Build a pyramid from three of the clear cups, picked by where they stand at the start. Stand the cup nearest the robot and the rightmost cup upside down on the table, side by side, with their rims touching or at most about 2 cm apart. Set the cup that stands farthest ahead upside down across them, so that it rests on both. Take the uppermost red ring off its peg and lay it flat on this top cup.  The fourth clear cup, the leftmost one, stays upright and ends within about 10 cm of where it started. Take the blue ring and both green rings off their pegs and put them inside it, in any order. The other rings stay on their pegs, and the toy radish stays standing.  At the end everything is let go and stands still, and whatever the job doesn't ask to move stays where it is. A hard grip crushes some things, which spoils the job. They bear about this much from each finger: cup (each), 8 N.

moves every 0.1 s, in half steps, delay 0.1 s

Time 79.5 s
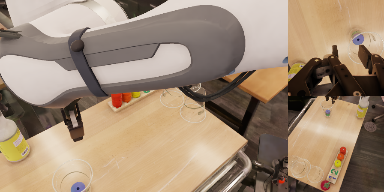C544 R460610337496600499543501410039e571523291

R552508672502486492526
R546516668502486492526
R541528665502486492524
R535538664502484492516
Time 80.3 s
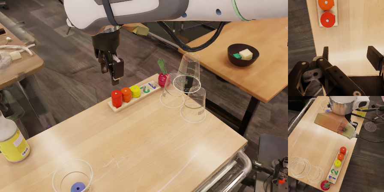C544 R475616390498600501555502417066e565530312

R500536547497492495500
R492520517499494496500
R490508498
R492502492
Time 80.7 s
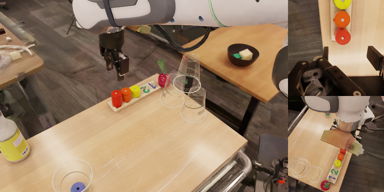C544 R476621400498600501558502419066e562536318

R495500493
R501502494
R500504498
R502504500
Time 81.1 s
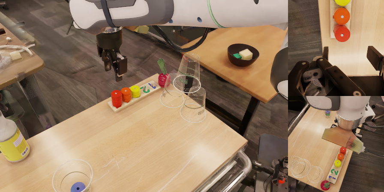C544 R475621399499600501559501419066e562536318

R501504504
R501502504
hold
hold
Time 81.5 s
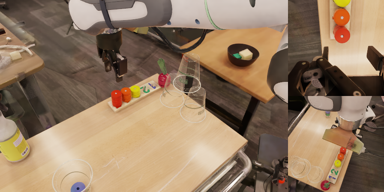C544 R475622399500600500559500419066e562537318

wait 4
R500512498
R500526498
R500554498
R502580500
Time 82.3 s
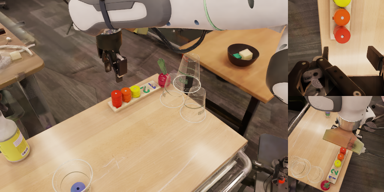C544 R475623399501600500559500420066e561538319

R501588504
R501586506
R501570506
R499556506
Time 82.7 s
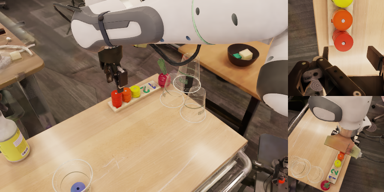C544 R475635398502600499558498419066e559542319

R499538506
R499528506503498505500
R499516506503498505500
R499510506503498505500
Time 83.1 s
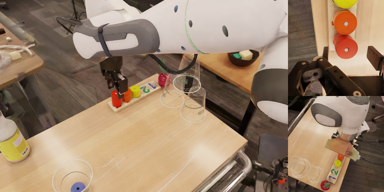C544 R475641399502600499558498418066e558544319

R499506504503498507500
R499504504503498507500
R499504504503498505500
R501504504
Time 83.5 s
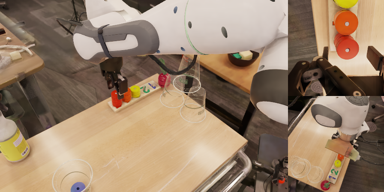C544 R475641399502600499558499418066e558545319

R502504500
hold
R503498497
R501494494
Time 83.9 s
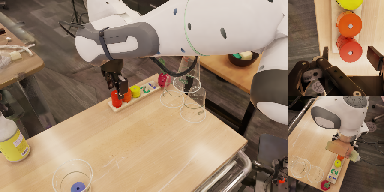C544 R475642400501600501558500419066e558544319

R501492494
R501492494
R501496496
hold
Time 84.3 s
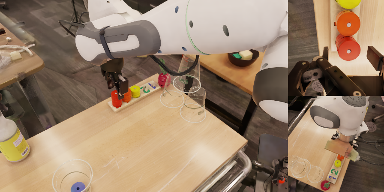C544 R475641399500600500559500419066e558543319

hold
R502502502
hold
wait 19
R500502502500500500460
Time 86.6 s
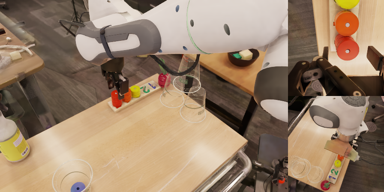C544 R475641399500600500558500419066e558543319

R500502502500500500460
R500502502500500500461
R500502502500500500470
R500502502500500500479
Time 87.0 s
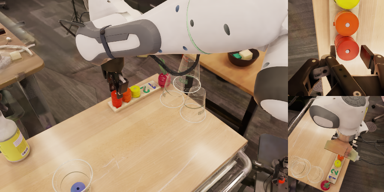C544 R475641399500600500558500419041e558543319

R498500502500500500488
R500500502500500500489
R500500502500500500489
R500502500
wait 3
R504494499
R507486495
R509476496
R510468494
R510444492
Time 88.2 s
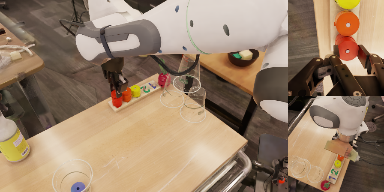C544 R475641400500600501558501419036e558543319

R509424488
R510434484
R513450480
R515472481495500497490
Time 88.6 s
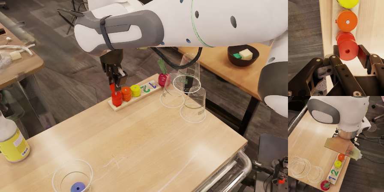C544 R475634401499600503559503419036e559541318

R515486481495500497490
R515490481495500497490
R515490481495500497490
R514490483
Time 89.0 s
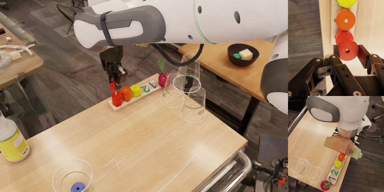C544 R475633400499600502559502419036e560540318

R509490486
R508492490
R506496493
R505500497
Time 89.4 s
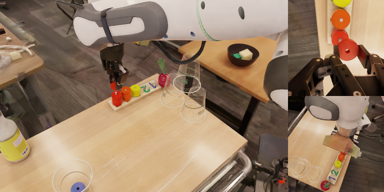C544 R476631399500600500559500419036e560539318

R502504498
hold
hold
R496502501
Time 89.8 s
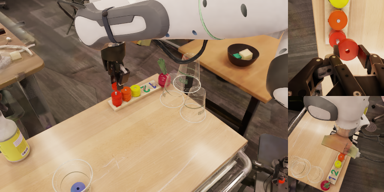C544 R477631398500600500559500419036e561538317

R495500503
R495500503
R495500503
R495500503
R495500503
R495500503
R495500503
R495500503
R497500503
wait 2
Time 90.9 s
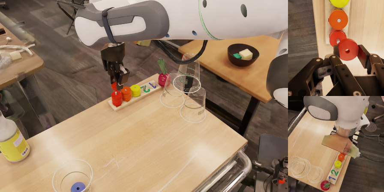C544 R477631398500600500559500419036e561538317

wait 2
R508482502500504500490
R516464502500508500490
R545426500500512500490
R572392498498516498490
R603372488497516497490
R622364478494516499490
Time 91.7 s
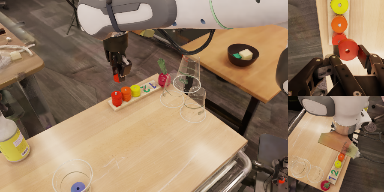C544 R480621401499600503555503417036e564533316

R636368471492516498490
R643378465490516500490
R648388462490516500490
R648396460490514500490
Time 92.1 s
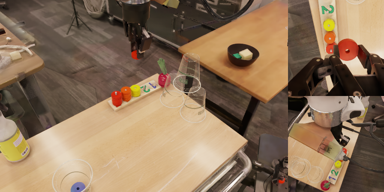C544 R497600403500600505549504413036e577519312

R653410459489516502490
R655420457487516501490
R651462456487516503490
R645500457487516505490
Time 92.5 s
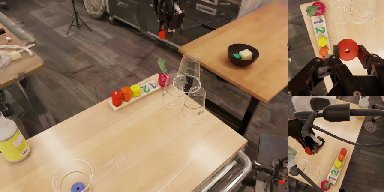C544 R521583404502600507541505409036e599506311

R609554455487512505490
R569594458486508507490
R533602464490504506490
R512596474493502503490
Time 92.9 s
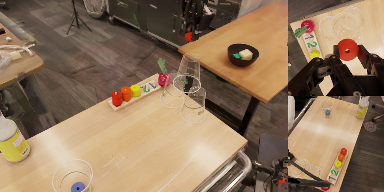C544 R535588401500600502536502407036e617501315

R504570482
R500546490
R499528496
R500518498
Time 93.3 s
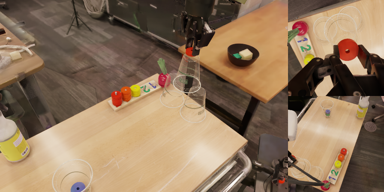C544 R536597398500600501537501407036e618501316

R500514498
R500512498
R500512498
R500512498
R500512498
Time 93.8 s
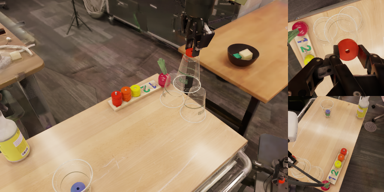C544 R536598398500600501536501407036e617501315

R498510498
R498506500
hold
hold
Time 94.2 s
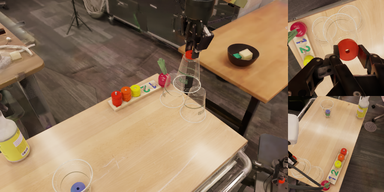C544 R536599398500600500535500406036e616502315

hold
hold
hold
hold
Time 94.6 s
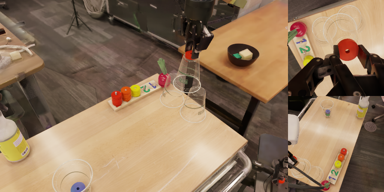C544 R536600398500600500535500406036e616502315

hold
hold
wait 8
R502500498500500500520
R502500498500500500520
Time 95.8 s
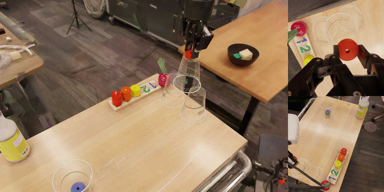C544 R536599398500600500536500407036e616502315

R502500498500500500520
R502500498500500500512
hold
hold
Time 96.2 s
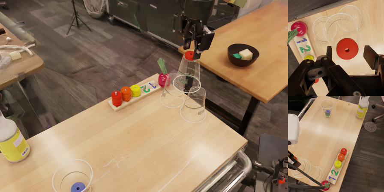C544 R536599398500600500536500407056e616502315

hold
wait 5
R502490498
R502478498
R509444488
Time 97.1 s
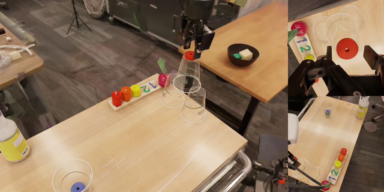C544 R536599398499600500536501407056e617501316

R519414480
R531386464498504500530
R542370450497504503530
R542388452497504503529
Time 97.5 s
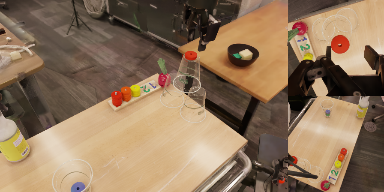C544 R538589396501600502538501407062e626501317

R538412457497504503520
R527450471496504501511
R514480483
R507498489499504496500
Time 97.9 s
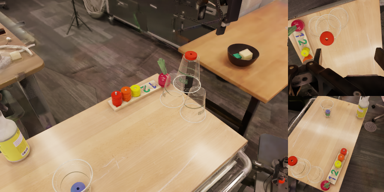C544 R543575391498600501537502407086e640503320

R504506493499504494500
R502508492499504494500
R503508495499504494500
R503506497499504494500
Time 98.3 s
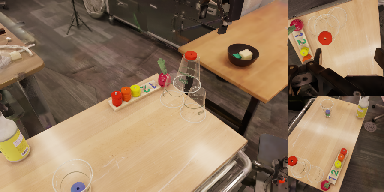C544 R543575390498600500537501407086e641503320

R500504500
hold
hold
R498496502
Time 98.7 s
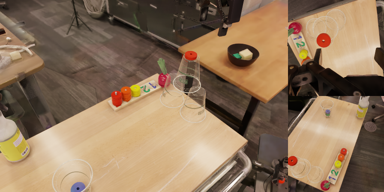C544 R544576390500600500536500407086e640503319

R498494502
R498494502
R498494502
hold
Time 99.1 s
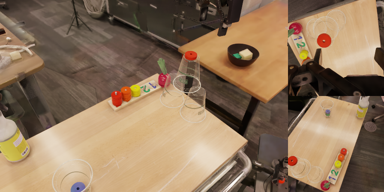C544 R544576390500600500535500406086e640503319

hold
hold
hold
hold
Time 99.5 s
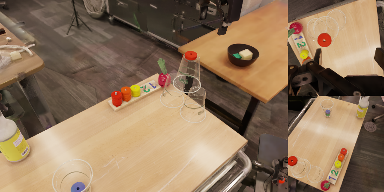C544 R544575390500600501536500407086e640503319

hold
hold
hold
hold
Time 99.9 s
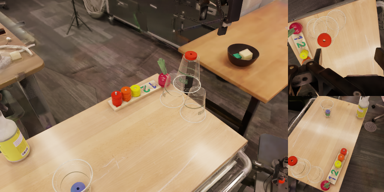C544 R544575390501600500535500407086e640503319

hold
hold
hold
hold
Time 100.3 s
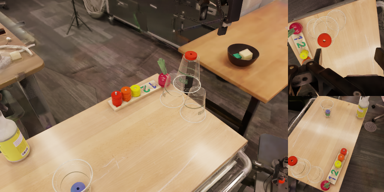C544 R544575390501600500535500406086e640503319

hold
hold
hold
hold
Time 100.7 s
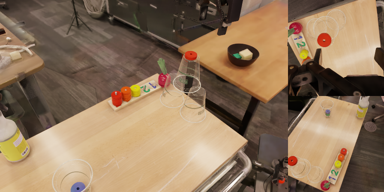C544 R544575390500600500535500406086e640503319

done
